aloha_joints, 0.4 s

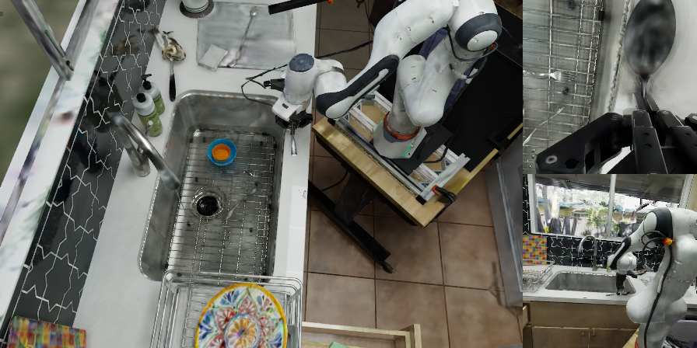R joints -37 -18 2 -154 3 137 -89, 329 -230 257, 1 0 -100, -77 63 0, 5. Camera 951 300 1492, -31 -34 -89, -75 66 0
[-0.654, -0.311, 0.044, -2.680, 0.052, 2.390, -1.547, 0.06]

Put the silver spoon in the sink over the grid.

[-0.651, -0.373, 0.036, -2.627, 0.048, 2.264, -1.545, 0.00]
